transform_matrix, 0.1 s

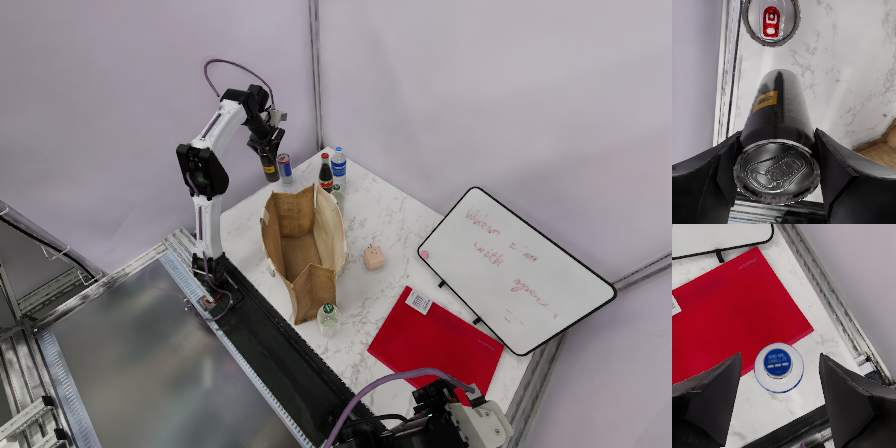R 168 -386 245, 81 -39 -43, -43 -90 0, 63. L 408 499 205, 36 9 -93, 24 -97 0, 57. Camera -2 -240 858, 43 41 -80, 69 -72 0
right matrix: 0.391 -0.429 0.815 0.168 -0.183 -0.903 -0.388 -0.386 0.902 0.002 -0.432 0.245; gripper: 0.063
left matrix: 0.901 0.237 0.363 0.408 0.220 -0.972 0.086 0.499 0.374 0.002 -0.928 0.205; gripper: 0.057

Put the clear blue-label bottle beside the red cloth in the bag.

right gripper: 0.062
left matrix: 0.878 0.252 0.407 0.404 0.225 -0.968 0.113 0.460 0.422 -0.008 -0.906 0.237; gripper: 0.016
